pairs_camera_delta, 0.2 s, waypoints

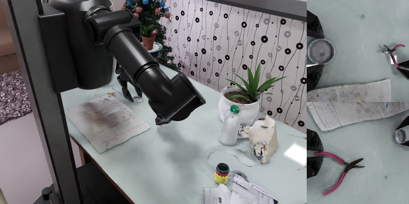R 36 101 1299, -19 37 91, 96 -12 24, 9. L -94 -16 1509, 44 89 -8, -78 33 -53, 48. Camera 803, 0 -85 -53

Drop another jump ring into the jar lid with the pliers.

R: position x=+3 y=+1 z=-3 rotation rx=+0.1 ry=+0.5 rz=-0.1 grip=-9 | L: position x=+0 y=+0 z=+0 rotation rx=-0.1 ry=+0.0 rz=+0.0 grip=-8
